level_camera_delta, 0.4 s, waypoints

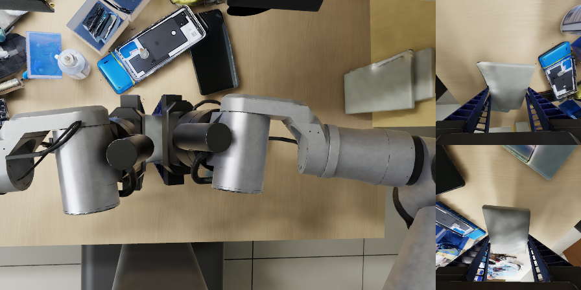R 14 789 -15, -29 96 1, 2 2 -100, 87. L -16 784 -16, 16 98 5, -1 -5 100, 91. Camera 859, 16 99 -3, 99 -16 0

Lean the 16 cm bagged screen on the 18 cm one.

R500500500500500500473 L500499501500500500473
